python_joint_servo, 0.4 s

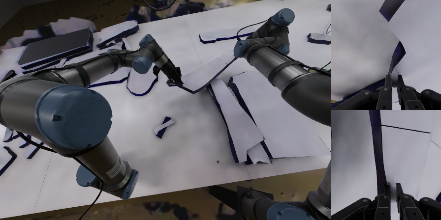R joints -77 -133 -62 -50 99 -125, 872 -278 182, 37 25 -89, 57 70 43, 10. L joints -93 -110 -95 -69 55 -78, 568 64 187, -8 -57 -82, 97 -24 7, 9. Camera 75 -3 763, 45 19 -88, 21 -97 -10
right.servo_j([-1.341, -2.326, -1.082, -0.871, 1.731, -2.182])
right.gripper.move(0.010)
left.servo_j([-1.631, -1.913, -1.655, -1.211, 0.964, -1.356])
left.gripper.move(0.009)

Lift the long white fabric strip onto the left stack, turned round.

right.servo_j([-1.376, -2.326, -1.065, -0.945, 1.849, -2.460])
right.gripper.move(0.000)
left.servo_j([-1.834, -1.751, -1.951, -0.761, 1.012, -1.916])
left.gripper.move(0.000)
